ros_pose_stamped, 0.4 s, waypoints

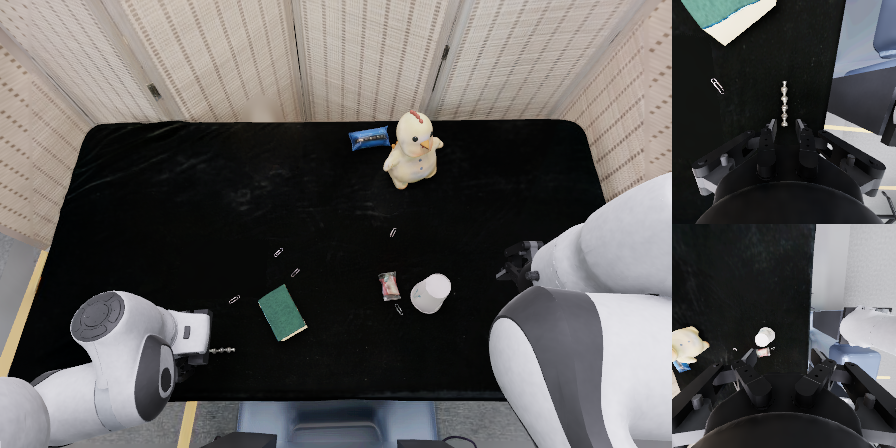R 331 -251 311, 0 0 -100, -100 -1 0, 85. L 273 300 39, -6 -4 -100, -99 -10 6, 32. Camera 225 -7 843, 40 2 -92, 3 -100 -1
right_pose: {position: {x: 0.3309, y: -0.2508, z: 0.3106}, orientation: {x: 0.712, y: -0.702, z: -0.002, w: 0.001}}
right_gripper: {position: 0.0850}
left_pose: {position: {x: 0.2734, y: 0.3000, z: 0.0388}, orientation: {x: 0.740, y: -0.672, z: -0.008, w: 0.036}}
left_gripper: {position: 0.0321}

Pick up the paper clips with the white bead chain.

left_pose: {position: {x: 0.2752, y: 0.2979, z: 0.0223}, orientation: {x: 0.738, y: -0.674, z: -0.013, w: 0.038}}
left_gripper: {position: 0.0316}
